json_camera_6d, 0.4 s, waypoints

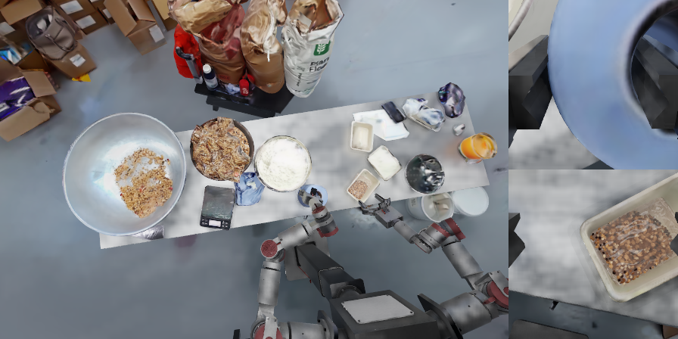R 582 148 1250, -22 -43 88, 93 -36 5, 79. L 288 127 1312, 8 -12 99, 95 32 -4, 37. Camera 1463, 0 -12 -99
{"right": {"position": [0.582, 0.148, 1.250], "rotation": [-0.295, -0.826, -0.481, 0.931, -0.362, 0.052], "gripper": 0.079}, "left": {"position": [0.288, 0.127, 1.312], "rotation": [0.313, -0.939, -0.139, 0.946, 0.321, -0.037], "gripper": 0.037}}

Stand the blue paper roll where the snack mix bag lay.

{"right": {"position": [0.582, 0.148, 1.250], "rotation": [-0.295, -0.826, -0.481, 0.931, -0.362, 0.051], "gripper": 0.080}, "left": {"position": [0.289, 0.127, 1.312], "rotation": [0.318, -0.938, -0.140, 0.945, 0.326, -0.036], "gripper": 0.054}}
